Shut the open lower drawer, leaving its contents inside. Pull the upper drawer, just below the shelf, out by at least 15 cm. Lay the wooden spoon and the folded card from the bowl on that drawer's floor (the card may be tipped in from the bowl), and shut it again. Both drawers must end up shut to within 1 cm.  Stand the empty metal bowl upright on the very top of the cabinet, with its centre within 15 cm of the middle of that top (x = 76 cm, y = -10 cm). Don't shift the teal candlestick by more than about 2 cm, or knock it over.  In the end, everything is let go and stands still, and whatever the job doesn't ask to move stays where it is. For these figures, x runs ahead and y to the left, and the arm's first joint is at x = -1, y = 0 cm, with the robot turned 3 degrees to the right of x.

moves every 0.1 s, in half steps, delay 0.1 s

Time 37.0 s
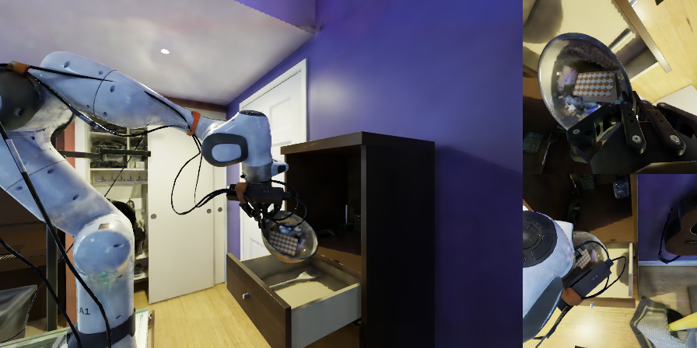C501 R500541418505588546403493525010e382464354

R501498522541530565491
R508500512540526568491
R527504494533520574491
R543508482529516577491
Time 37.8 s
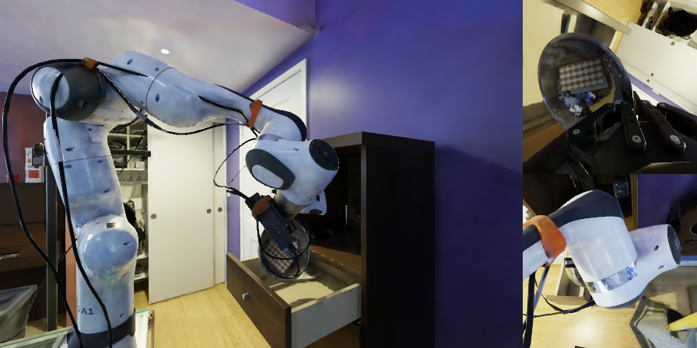C501 R507540416473553580441425530010e415459367

R567530462521498566491
R560532455522494558491
R550530448524490548491
R540520446526490540491
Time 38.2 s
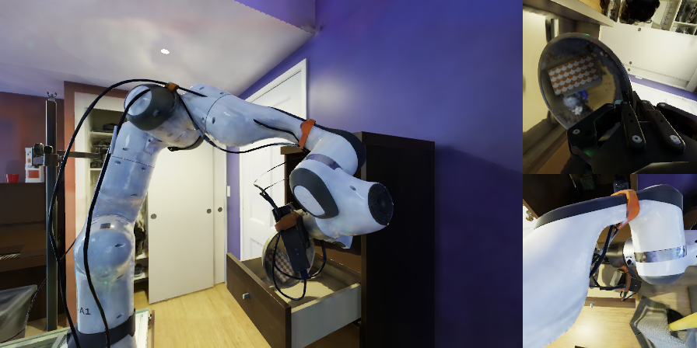C501 R516543411462532587468407520010e443468384

R533508445528488535491
R530498448530488531491
R528494447530488531491
R528492447530490531491
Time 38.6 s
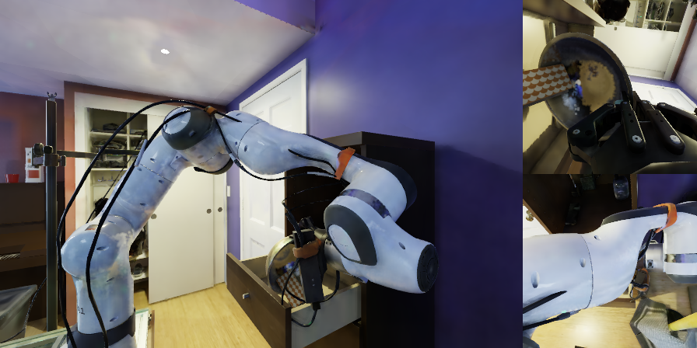C501 R522547404457513590483402506010e462482384

R526492452529490533491
R523490458529488533491
R502488490523488528491
R482484520516488523491
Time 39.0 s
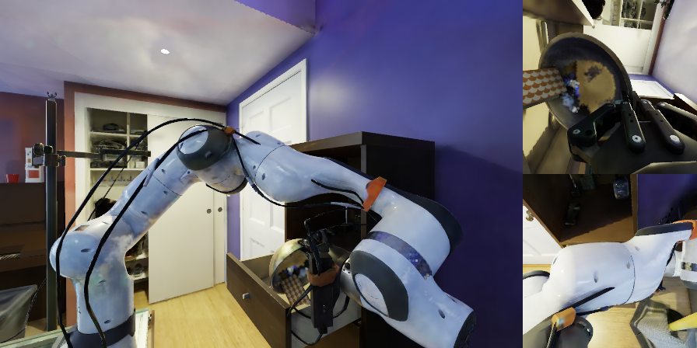C501 R527549397456493590494401490010e472493378

R466478546512488518491
R460470561509490515491
R461466553507492514491
R462464540506496511491
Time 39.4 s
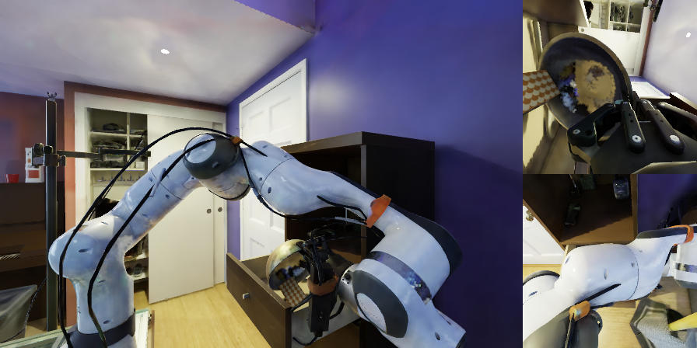C501 R526551402453486587500401484010e475497378

R470464524502498510491
R475464511503500508491
R480466506501500507491
R481468507501500507491
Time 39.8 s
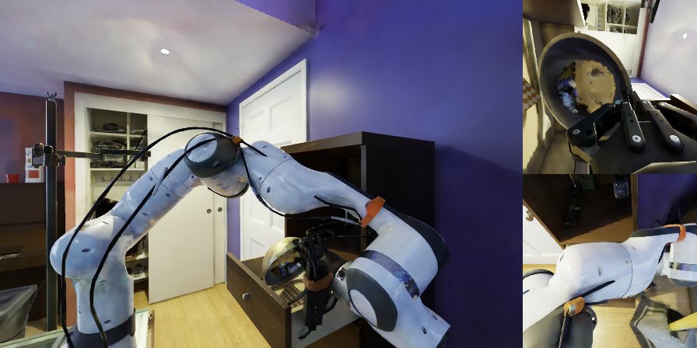C501 R524550405452484586502402482010e474496380

R481470507501500507491
R481470507501500507491
R484474506499500506491
R487478505
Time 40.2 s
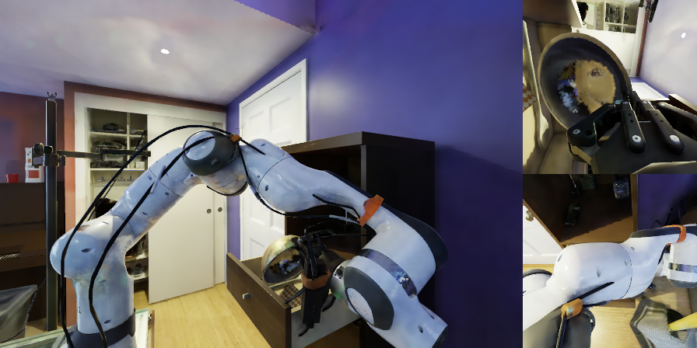C501 R523548406453482587502402481010e473494380

R490488502
R494496499
R496504498
R499508497
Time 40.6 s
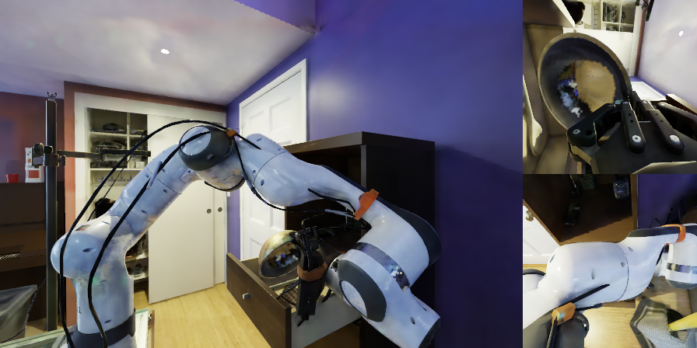C501 R521545406454481587504402481010e471492380

R501508498
R502508496
R501508498
R503506499
R503506499
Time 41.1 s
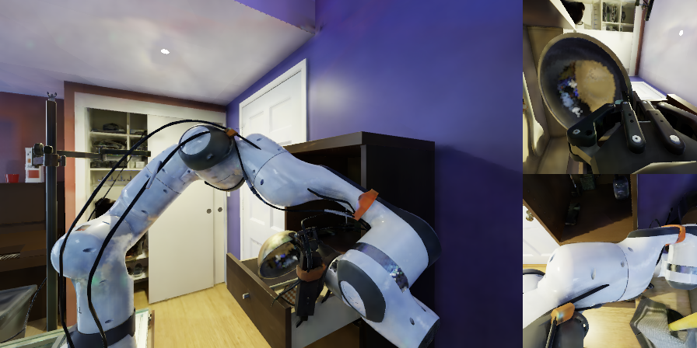C501 R521545406454482587505402482010e471492380

R504506500
R503506499
R504506500
R504506500
R503506499
R503504499
hold
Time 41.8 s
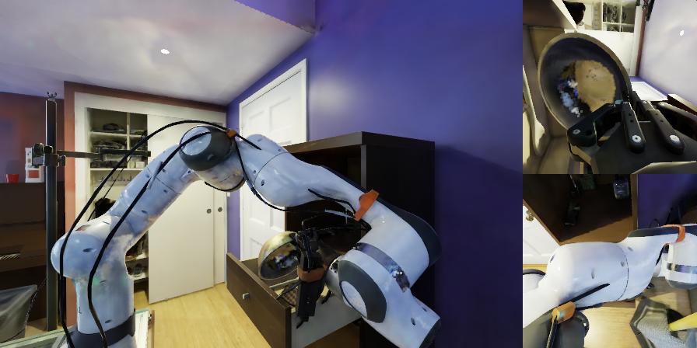C501 R521546406453482587505402482010e471492380

hold
hold
hold
hold
R498496499
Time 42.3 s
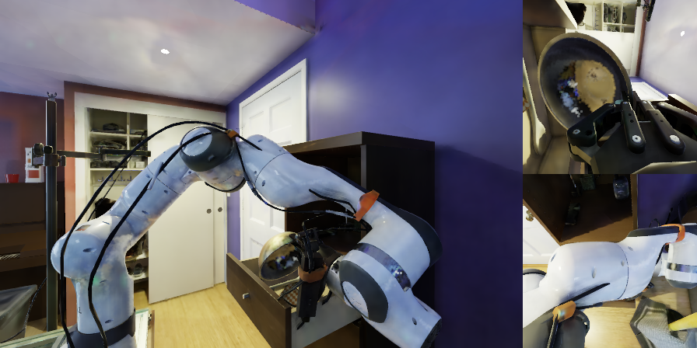C501 R521546406453482587504402482010e472492380

R496494498499500497491
R488476503493500486491
R481458509486500476491
R464424521476502461491
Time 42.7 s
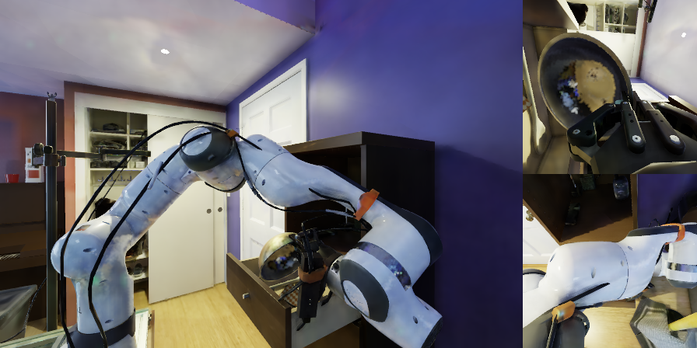C501 R521546406452485587502401483010e470491381

R453394532469504447491
R438370540465506436491
R428358542465508432491
R419356543468508431491
